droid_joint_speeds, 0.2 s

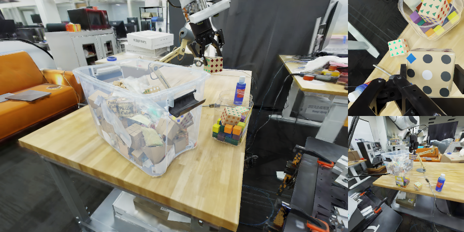R joints -8 29 -1 -85 -11 92 27, 575 -147 291, -40 -15 -91, 51 79 -35, 63. Camera 241 499 433, 56 -66 -49, -77 -64 -2

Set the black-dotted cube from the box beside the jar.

[-0.05, 0.11, -0.06, -0.06, 0.04, 0.10, 0.16, 0.73]
